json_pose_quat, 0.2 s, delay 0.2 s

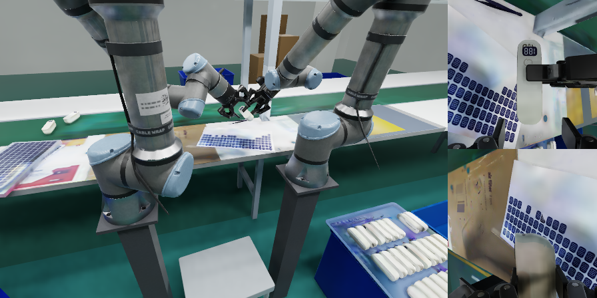R 343 -192 138, 0 71 -71, 0 -71 -71, 39. L 278 -147 176, 30 -67 -68, 1 -71 71, 60. Camera -525 142 511, 82 -21 -53, -25 -97 0
{"right": {"position": [0.343, -0.192, 0.138], "rotation": [0.384, -0.924, 0.002, 0.000], "gripper": 0.039}, "left": {"position": [0.278, -0.147, 0.176], "rotation": [0.377, 0.913, 0.062, 0.141], "gripper": 0.060}}

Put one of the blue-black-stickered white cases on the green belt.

{"right": {"position": [0.342, -0.192, 0.137], "rotation": [0.384, -0.923, 0.001, 0.000], "gripper": 0.000}, "left": {"position": [0.298, -0.183, 0.138], "rotation": [0.376, 0.913, 0.062, 0.142]}}
